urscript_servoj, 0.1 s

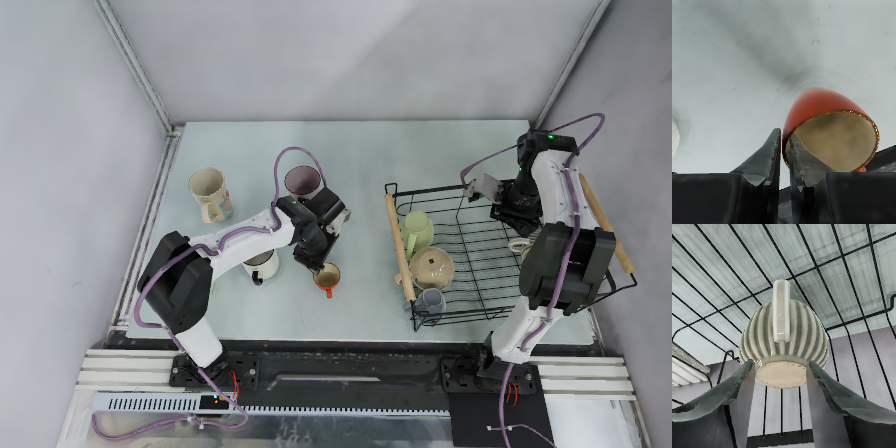R joints -10 103 91 -80 2 -80, 307 -398 143, -2 -3 -100, 94 -34 -1, 35. L joints -43 98 70 -50 0 -14, 228 78 75, 16 -17 -97, -49 -87 7, 4. Camera -174 -3 966, 51 4 -86, 2 -100 -3
servoj([-0.1681, 1.7905, 1.5955, -1.3976, 0.0291, -1.3980]) # right
rq_move(149) # right
servoj([-0.7526, 1.7068, 1.2225, -0.8698, 0.0065, -0.2434]) # left
rq_move(243) # left

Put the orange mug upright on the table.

servoj([-0.1647, 1.7753, 1.4644, -1.2738, 0.0307, -1.4051]) # right
rq_move(154) # right
servoj([-0.7526, 1.6896, 1.1504, -0.7547, -0.0073, -0.2480]) # left
rq_move(255) # left
